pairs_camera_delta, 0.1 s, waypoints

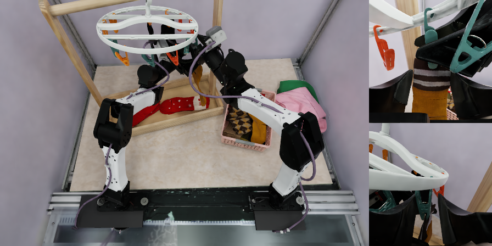R 34 -290 782, -57 -81 10, 82 -56 11, 39. L 44 -259 827, 81 -52 -29, 34 80 -49, 71. Camera 955, -4 -48 -88

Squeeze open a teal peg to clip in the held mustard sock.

R: position x=-3 y=+2 z=-10 rotation rx=+0.0 ry=-3.4 rz=-0.7 grip=+1 | L: position x=+0 y=+0 z=+0 rotation rx=+0.1 ry=+0.1 rz=-0.1 grip=-10
